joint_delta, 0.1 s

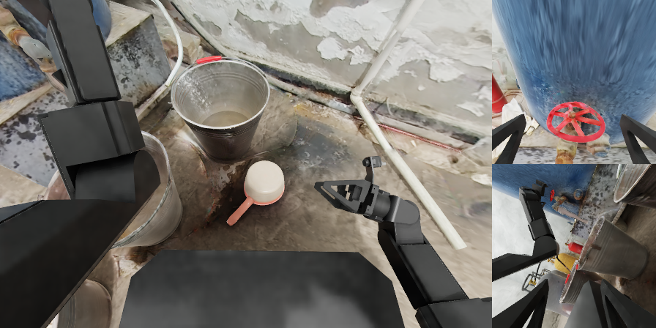R joints 6 19 7 -79 -109 42 68, 424 -142 369, 30 94 15, 39 2 -92, 56. L joints 45 -6 10 88 -41 34 -66, 644 459 685, 46 87 -20, 89 -46 2, 99. Torso joints 300. Base. Camera 220 24 823, 50 2 -87, 1 -100 -1

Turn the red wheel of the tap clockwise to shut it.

R500500500500500500500501 L495493508469534504535501
